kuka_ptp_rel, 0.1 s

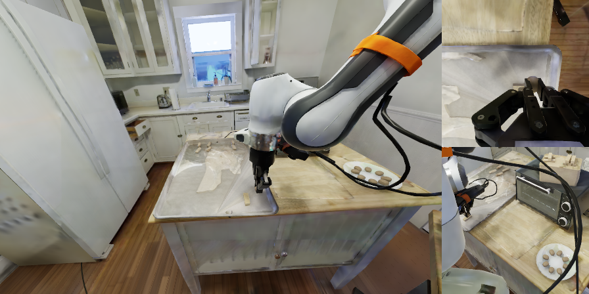R joints -4 18 22 -131 -13 148 -24, 503 179 74, 1 2 -100, -80 60 0, 15. Camera 298 483 428, 71 -53 -47, -63 -78 -7

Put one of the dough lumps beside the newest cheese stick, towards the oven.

PTP_REL {A1 0.23, A2 0.78, A3 -0.28, A4 0.16, A5 -0.57, A6 0.50, A7 0.45}
GRIP(0.0)
